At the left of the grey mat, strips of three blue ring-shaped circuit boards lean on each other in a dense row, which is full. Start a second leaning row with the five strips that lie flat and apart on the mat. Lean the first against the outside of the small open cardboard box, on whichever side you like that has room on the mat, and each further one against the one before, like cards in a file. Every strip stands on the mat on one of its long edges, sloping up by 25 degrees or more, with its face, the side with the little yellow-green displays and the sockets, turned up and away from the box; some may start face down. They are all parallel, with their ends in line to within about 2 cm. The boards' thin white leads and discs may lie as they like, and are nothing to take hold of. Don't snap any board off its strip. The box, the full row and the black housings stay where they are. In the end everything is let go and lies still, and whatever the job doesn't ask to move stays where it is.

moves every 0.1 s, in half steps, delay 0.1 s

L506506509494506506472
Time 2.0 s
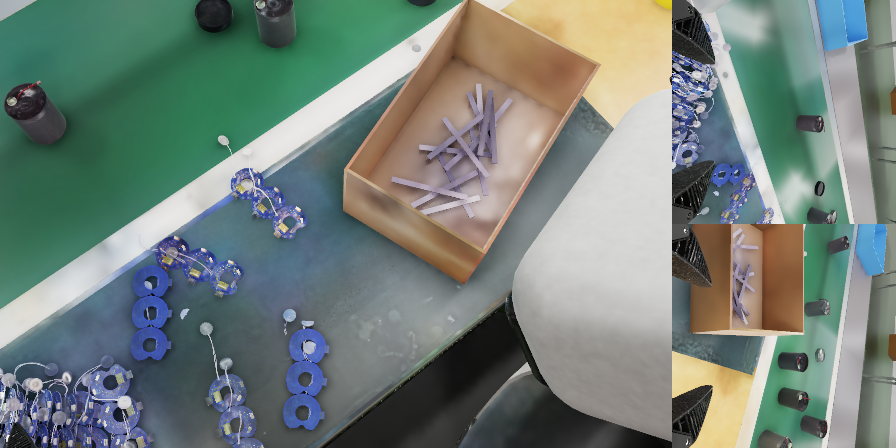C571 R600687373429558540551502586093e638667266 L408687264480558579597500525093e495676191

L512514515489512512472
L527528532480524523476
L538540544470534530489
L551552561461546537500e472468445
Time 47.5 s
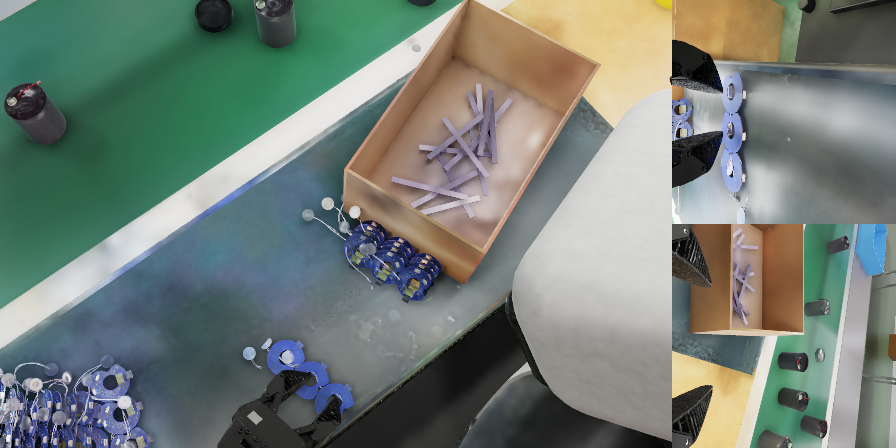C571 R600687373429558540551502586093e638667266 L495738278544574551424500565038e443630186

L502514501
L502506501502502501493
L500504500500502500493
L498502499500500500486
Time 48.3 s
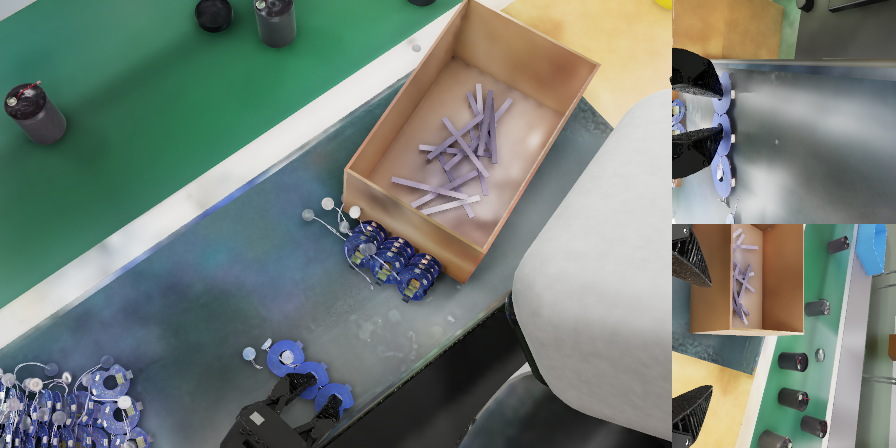C571 R600687373429558540551502586093e638667266 L496739278544574551425500566029e444632186

L498504499499500502493
L498502499500500500493
hold
hold
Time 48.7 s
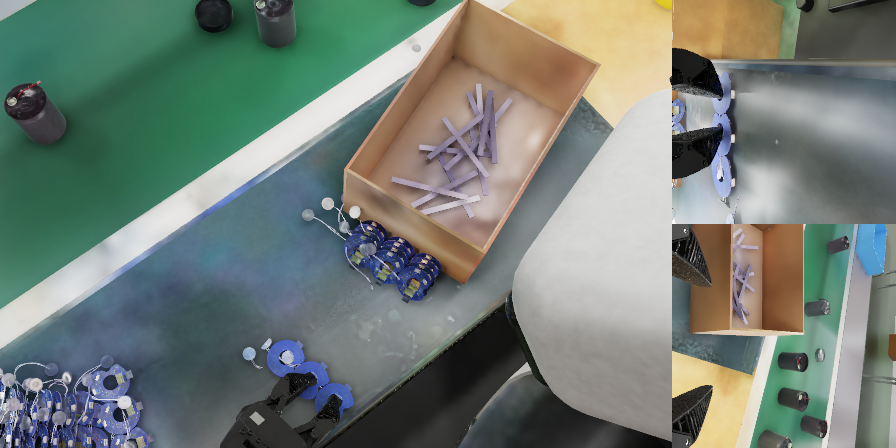C571 R600687373429558540551502586093e638667266 L496739278544574551425500566029e444632186

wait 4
L498498499
L498494499
L494486506493488503490
L488476514488478504490
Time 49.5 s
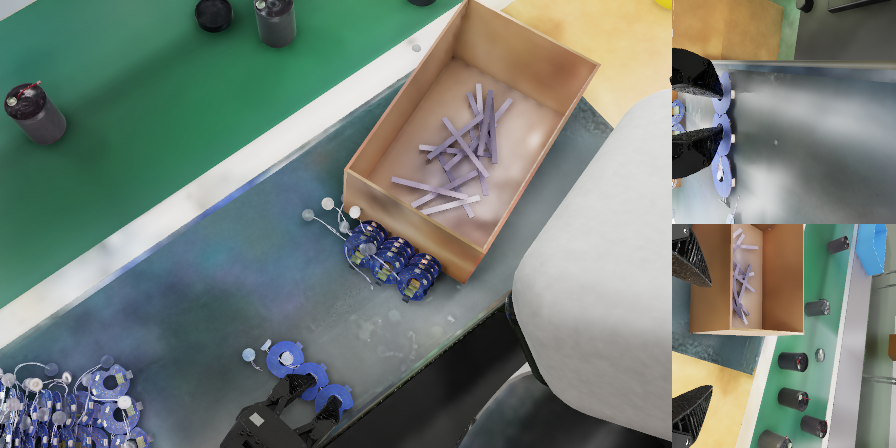C571 R600687373429558540551502586093e638667266 L495739278542575550422501563029e443631187

L482468527482464505490
L479464539478450507490
L484462549472442505490
L483466554472442503490
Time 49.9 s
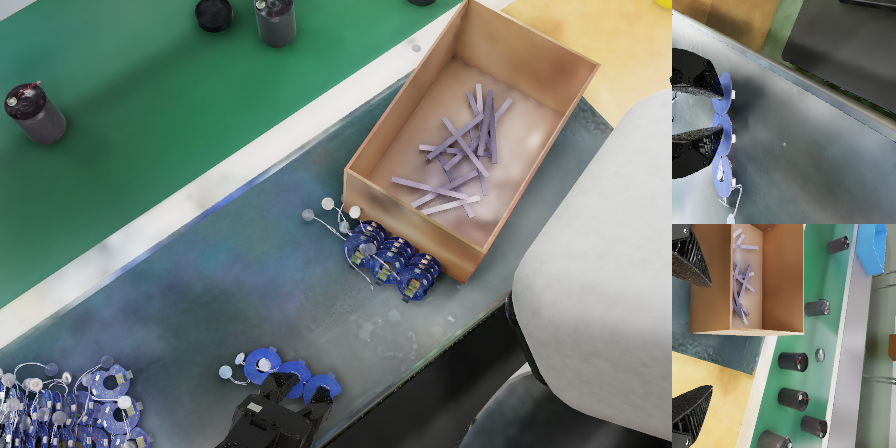C571 R600687373429558540551502586093e638667266 L490736280521587544405507530029e442633191

L488470547483462503490
L485474543479458498490
L480480540467438492490
L479476553465430488490
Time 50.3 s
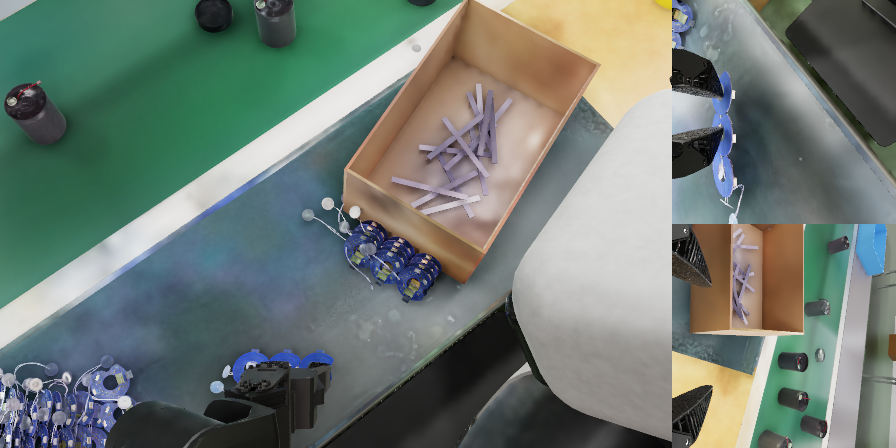C571 R600687373429558540551502586093e638667266 L487732286508595529401511490028e443641202

L480478552465428484490e517548564
L483484544464430478490e518540548
L489486538467430473490
L490488532471430468490
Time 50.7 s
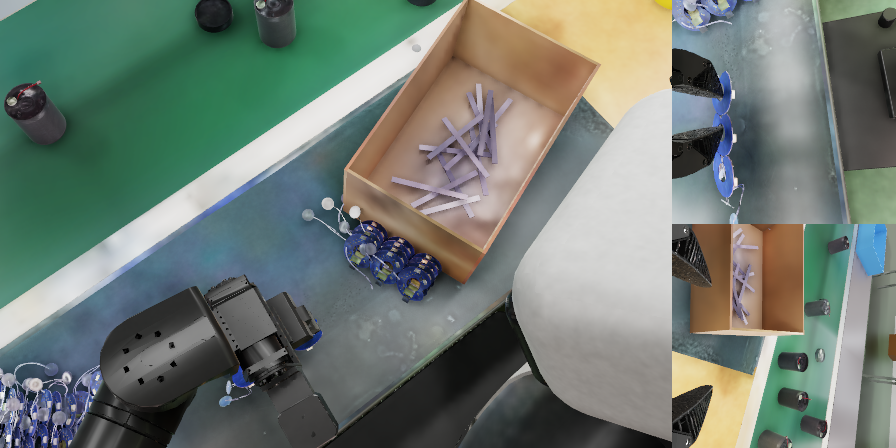C571 R600687373429558540551502586093e638667266 L484729293514599506422515439028e445649212

L494488527473430465490
L494494523477430463490
L499494519479430459490
L503498514483430457490
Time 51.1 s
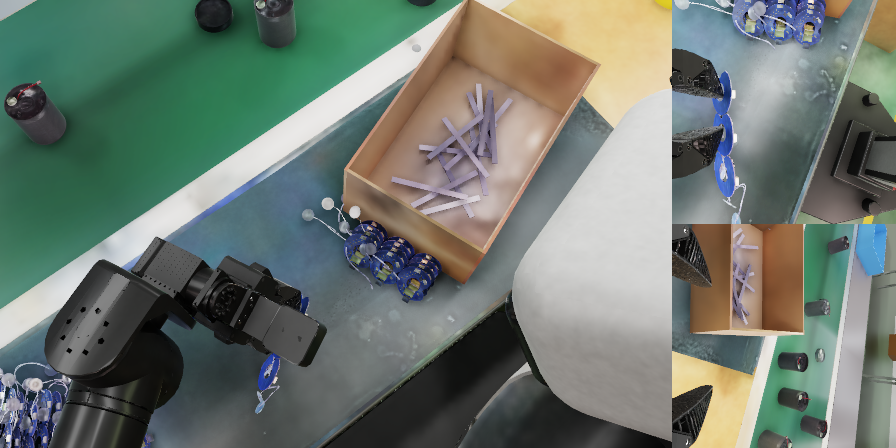C571 R600687373429558540551502586093e638667266 L485727297541591501467516407028e447652212

L501500513487430458490e520518456
L503504509494432455490e525518442
L507504512498430453490
L503508507501430455490
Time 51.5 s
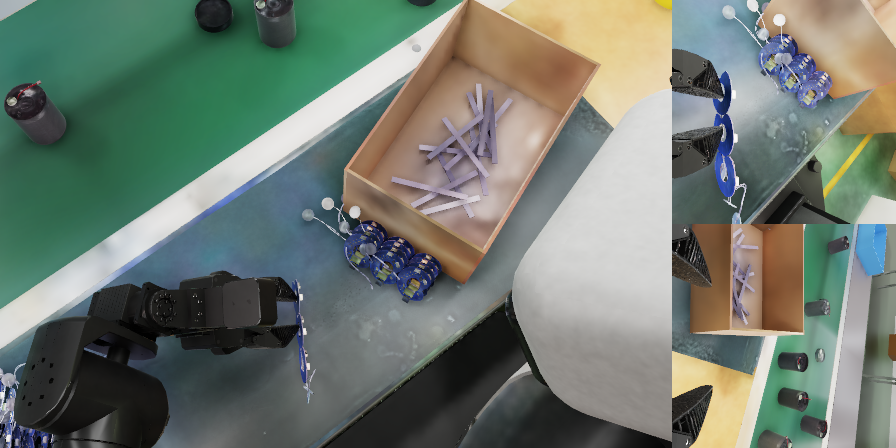C571 R600687373429558540551502586093e638667266 L487727301564573524522513403028e452655202

L506510506506430456490
L508514503509432458490
L508516503514434461490
L509520501514446468490e567528444
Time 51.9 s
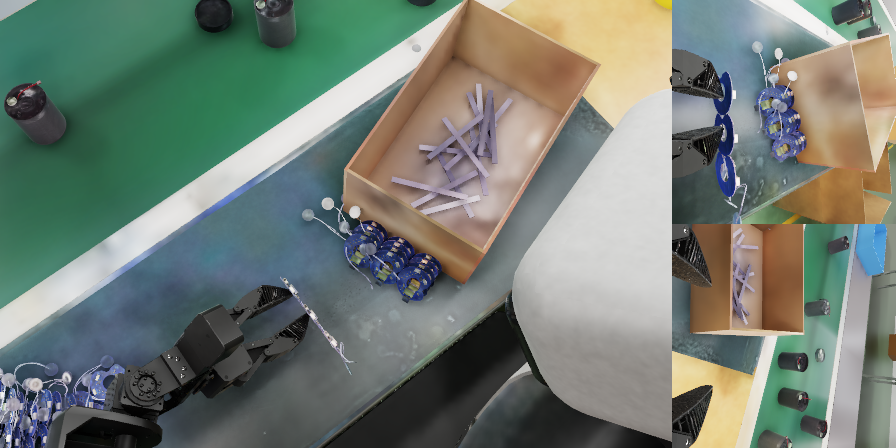C571 R600687373429558540551502586093e638667266 L488729304561549562569506428028e459657189

L511524498512456475490e570536460
L507518504508470484490
L503520499504484491490
L497510505502494497490
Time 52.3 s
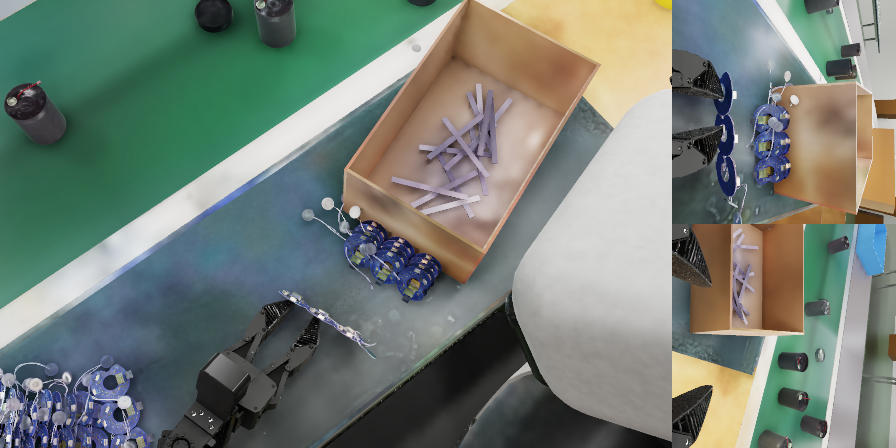C571 R600687373429558540551502586093e638667266 L490733304551538577583501445027e469661183

L498508503
L498500506500500500514
L499498504503500499510
L499498504502500501508
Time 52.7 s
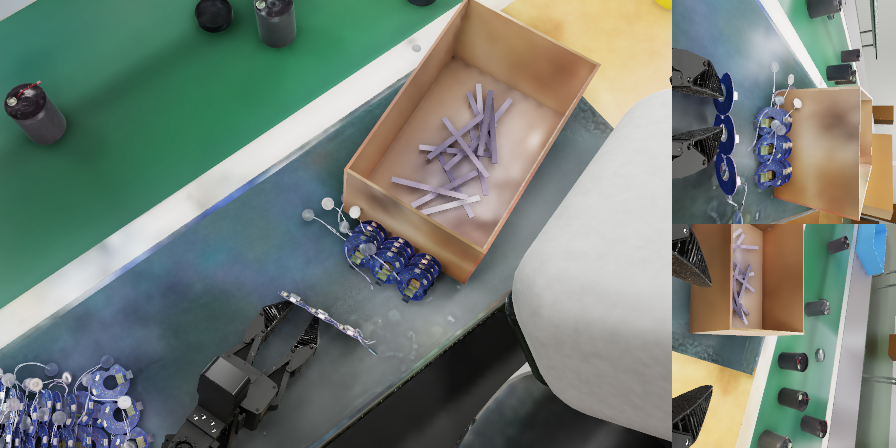C571 R600687373429558540551502586093e638667266 L489735304551537578584500445035e470662183

L499498504
L499496504
L499496502
hold
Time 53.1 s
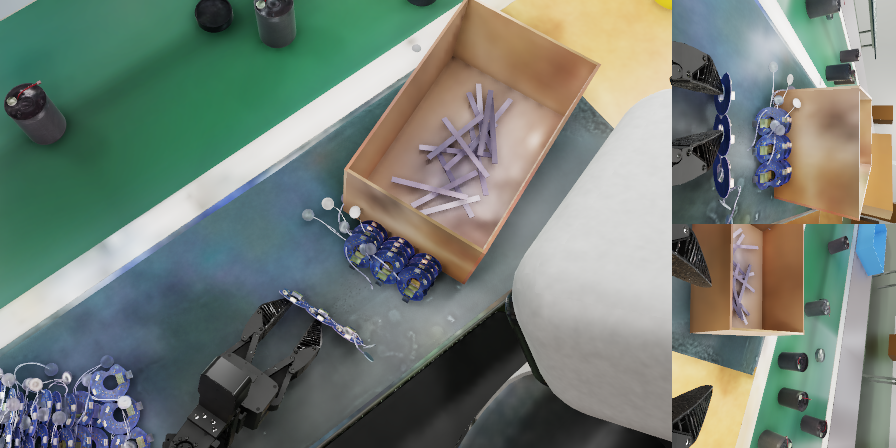C571 R600687373429558540551502586093e638667266 L490735304551538578584501445036e470663183

L497502498
L494504494
L490508486
L487512479
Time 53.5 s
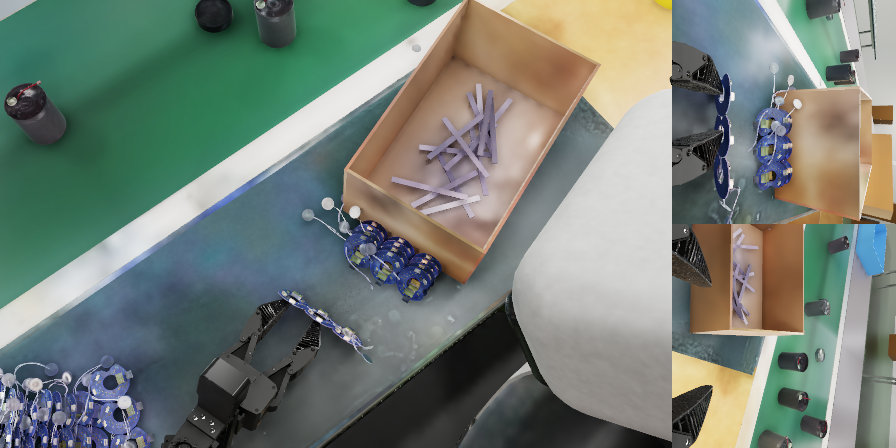C571 R600687373429558540551502586093e638667266 L489735303551537578584501445036e470662183

L482516473
L481516471
L478512468
L479510467
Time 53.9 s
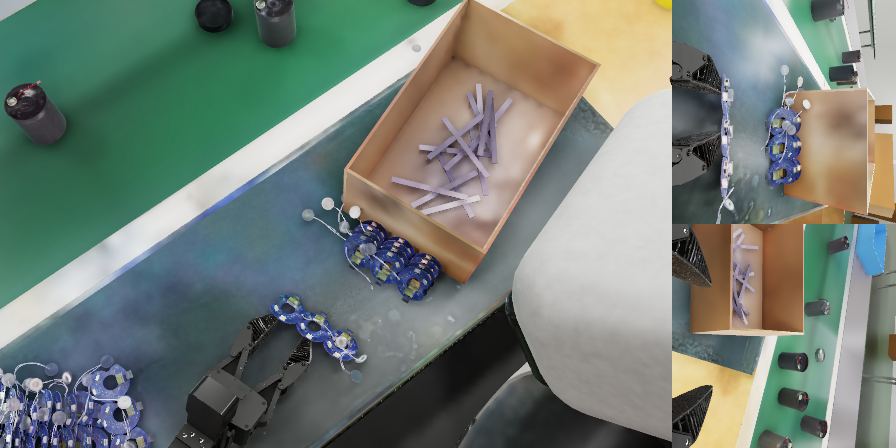C571 R600687373429558540551502586093e638667266 L485737298551537578584501445036e470661182

L480506469
L483504472
L489502481
L492502487
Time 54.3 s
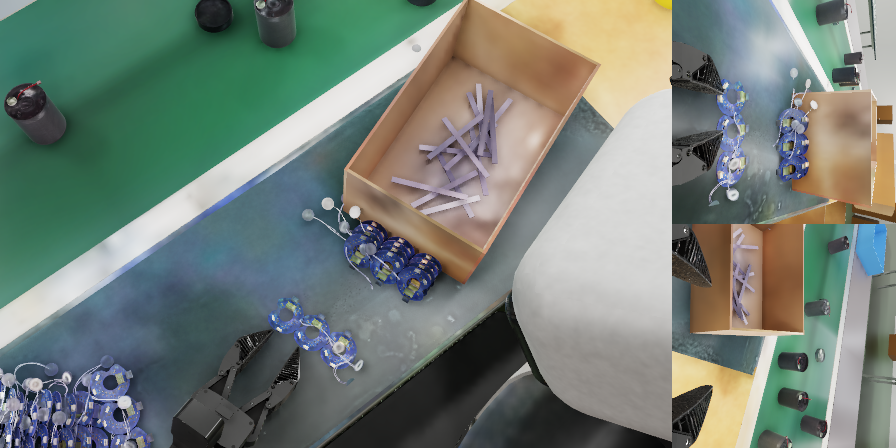C571 R600687373429558540551502586093e638667266 L482738293550538578584501445036e469660181

L496502492
L498502496
hold
hold
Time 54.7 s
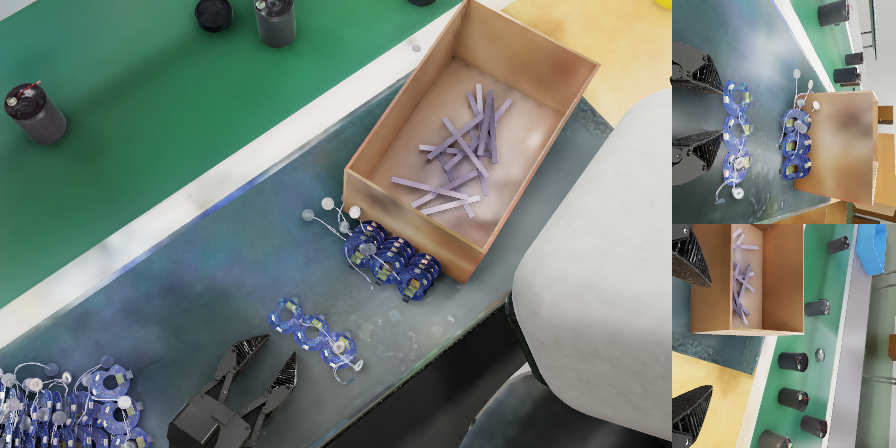C571 R600687373429558540551502586093e638667266 L481738292550538578584501445036e469659180

hold
L501494498499502502500
L503486499498502506500
L503478502497508522528
L509472501497516534528
L513466506494526549521
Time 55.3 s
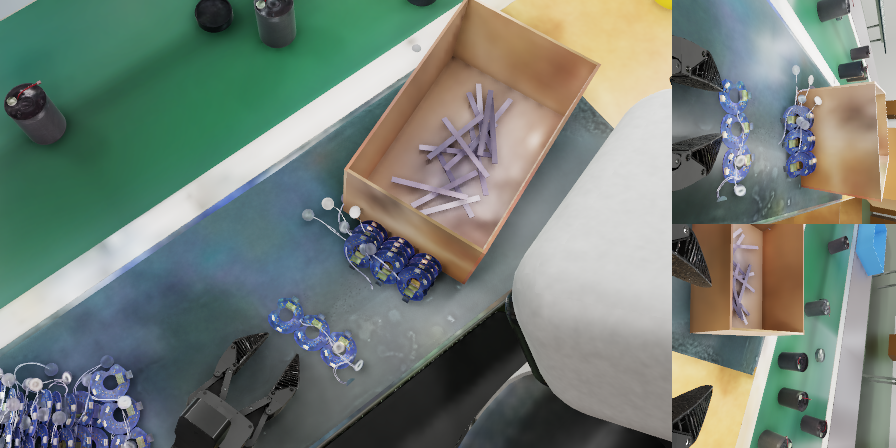C571 R600687373429558540551502586093e638667266 L482735292549547574580511441057e465654178

L517468507490532561508
L521470512491540564500
L524476511489546563500
L523484513486550560500
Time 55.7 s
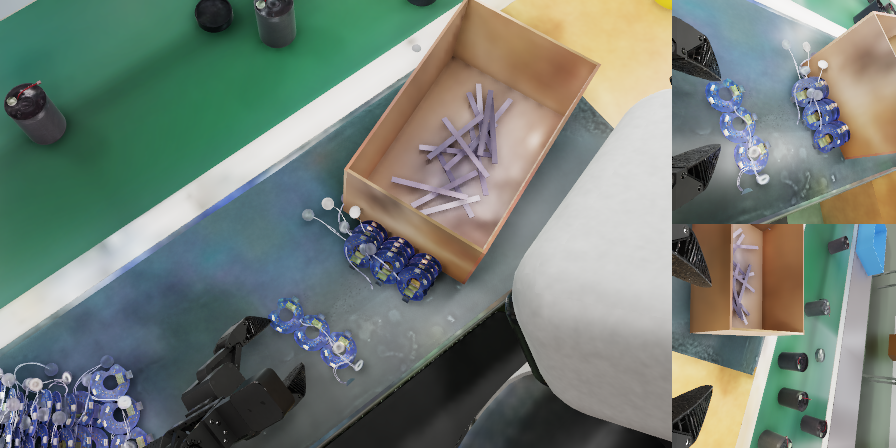C571 R600687373429558540551502586093e638667266 L484733292538574556549535420064e457647180

L523488516485552558500e497538548
L525494519484554549500e503552564
L528498519480556544500
L524502518477560542500
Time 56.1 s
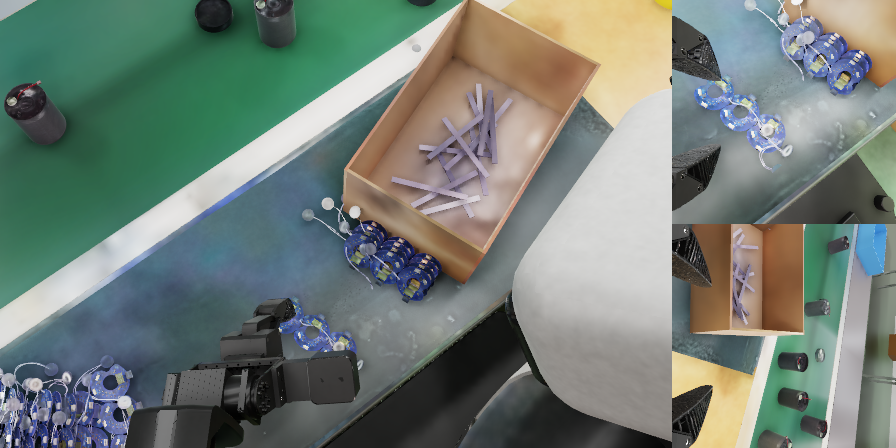C571 R600687373429558540551502586093e638667266 L487733293521593530498531405064e456654192

L524506518473562540500
L519506518476556532500
L518504517478550526500
L508504513483534518500
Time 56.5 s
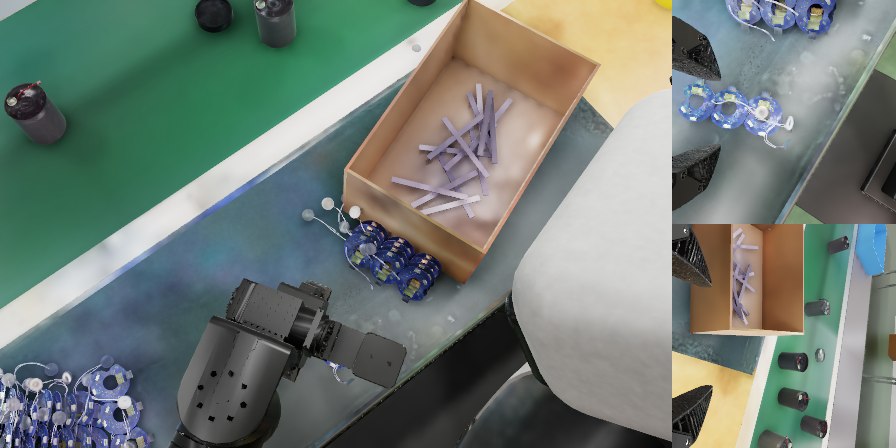C571 R600687373429558540551502586093e638667266 L491734294504600505455507411064e455660209

L508502513489522509500
L504502505494512506500
L502500504
hold
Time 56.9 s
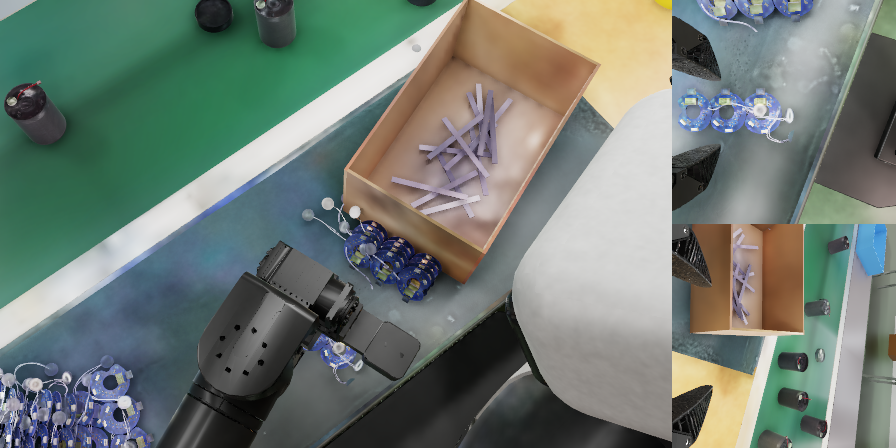C571 R600687373429558540551502586093e638667266 L492734296500600500446500416064e456662218

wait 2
L500510500
L500520500
L503528499
L504532498
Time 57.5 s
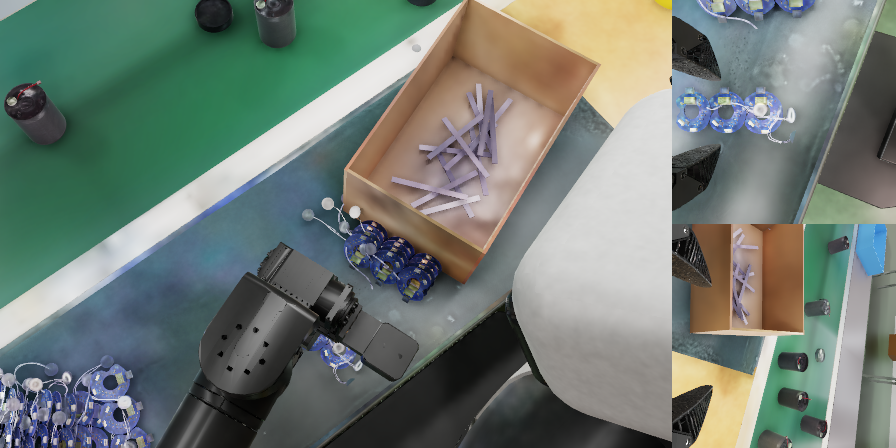C571 R600687373429558540551502586093e638667266 L491738296500600500446500416064e456662218

L504524498
L504516498
L503508499500500500492e492494504
L504504498500500500492e492492504
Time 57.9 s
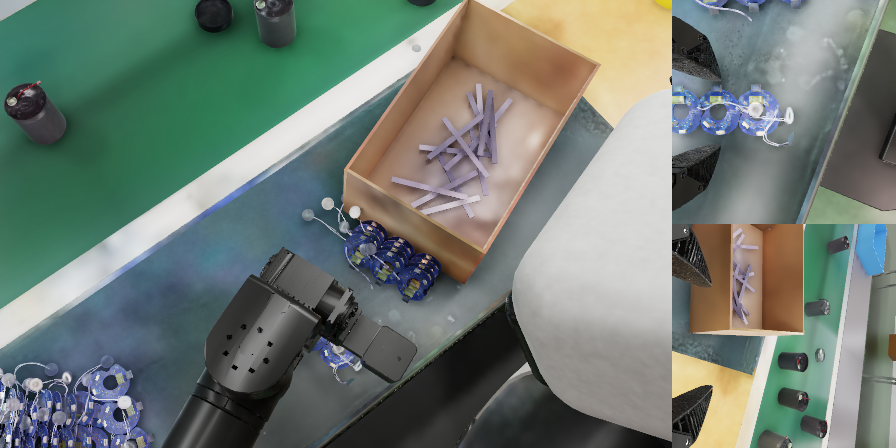C571 R600687373429558540551502586093e638667266 L492741296500600500446500416063e457662218

L497500501500500500484
L500498500500500500484
L498500499500500500484
L498500499500500500484
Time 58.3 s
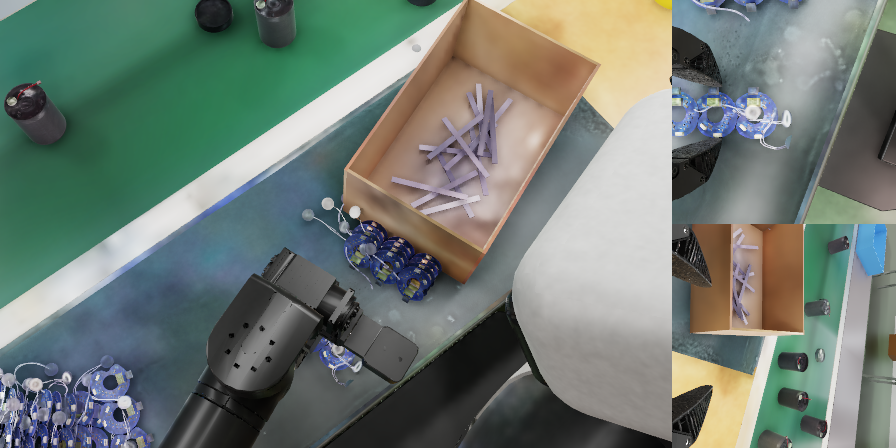C571 R600687373429558540551502586093e638667266 L492741296500600500445500416053e456662219

L500500500500500500492
L500500500500500500492
L500500500500500500492
hold
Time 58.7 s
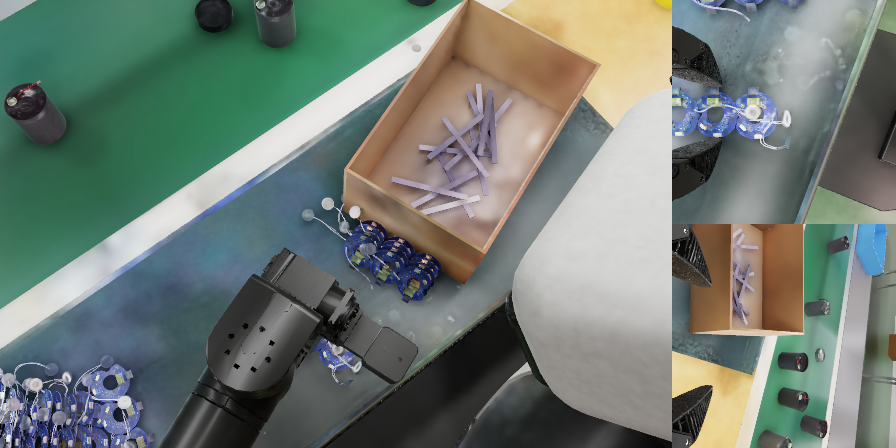C571 R600687373429558540551502586093e638667266 L492741296500600500445500416053e455661218

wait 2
L500496500
L500490500
L508478506509500494490
L514466514517500489490
L529464522531498480490
L541464532543498471490
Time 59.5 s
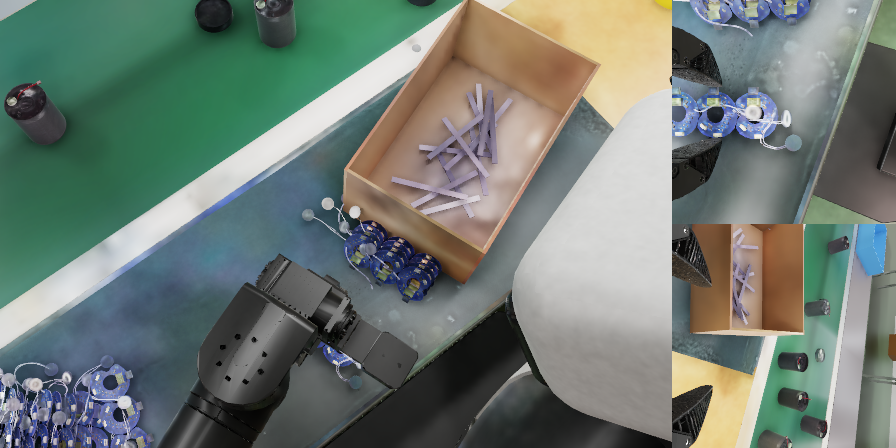C571 R600687373429558540551502586093e638667266 L495735300509599514446516417053e454659212

L549472531552500465490
L558476536561500459490
L557490531558500460490
L553500528553500464490
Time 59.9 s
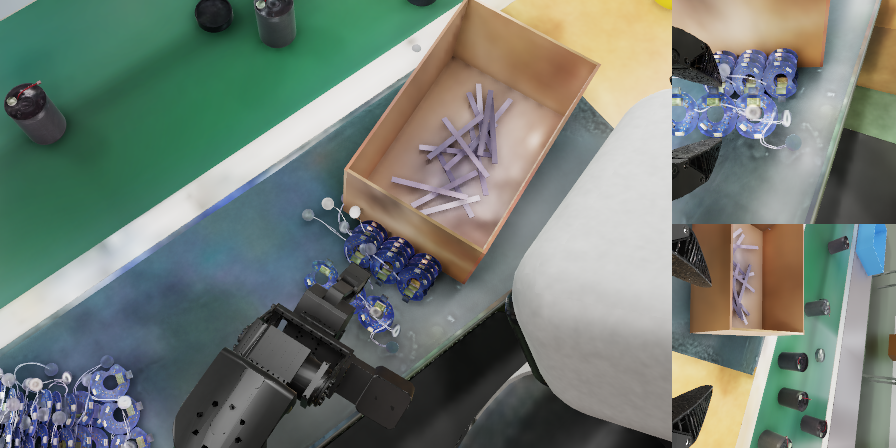C571 R600687373429558540551502586093e638667266 L508729309535577554458564436053e453656199

L544514525541498472490
L536524522529498478490
L530522520516500487490
L520524513506500494490
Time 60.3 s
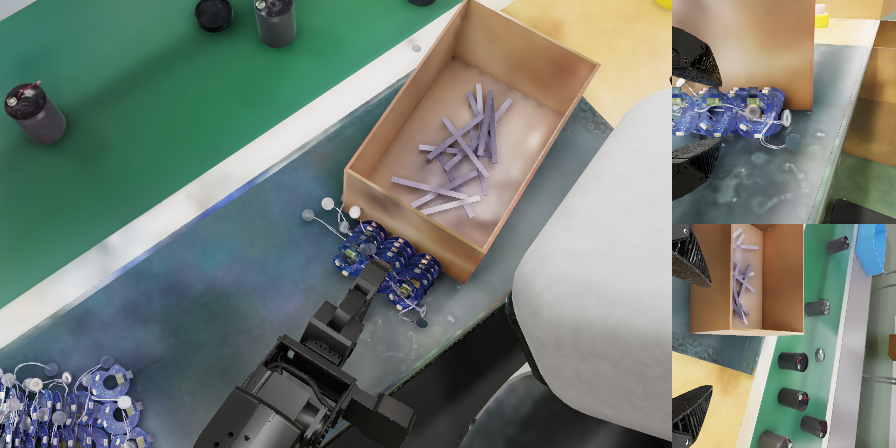C571 R600687373429558540551502586093e638667266 L515732314545556570470583453053e457658196

L514512512
L510508507
L504502505501500498514
L502500504500500500507
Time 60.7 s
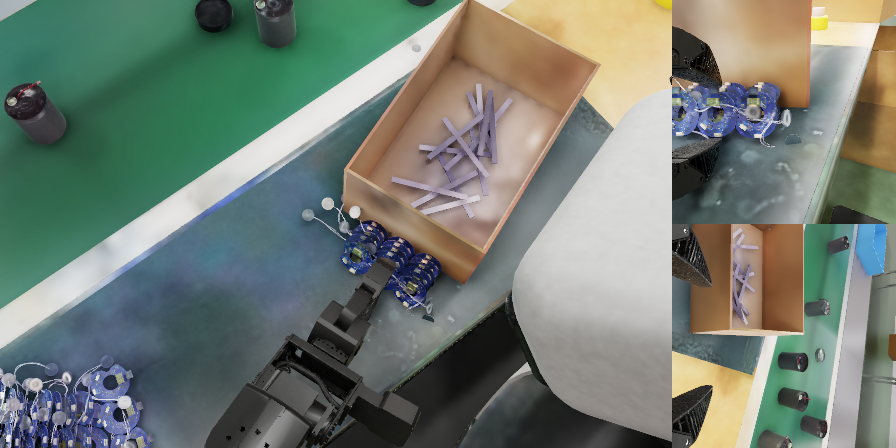C571 R600687373429558540551502586093e638667266 L516734316545554571471584454054e459661198

hold
hold
hold
hold
